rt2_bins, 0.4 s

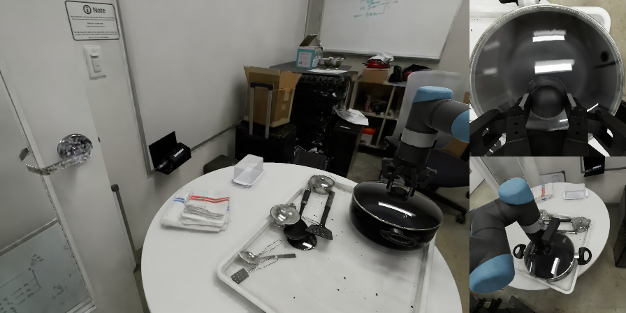R 513 -215 161, -4 1 -100, -99 -12 4, 42. Camera 432 600 604, 61 -64 -47, -71 -70 2

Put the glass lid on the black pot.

0 128 128 128 128 128 128 9
